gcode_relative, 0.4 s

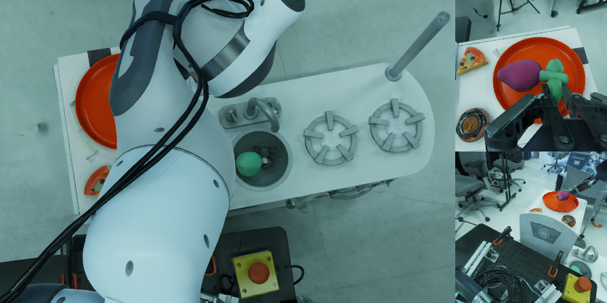R 613 -65 77, -1 63 -77, 100 -4 -5, 22. Camera 303 -170 967, 18 -2 -98, -11 -99 0

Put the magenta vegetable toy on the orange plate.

G91 G1 X1.4 Y-0.2 Z-12.0 A0.0 B0.0 C0.0 S0.4
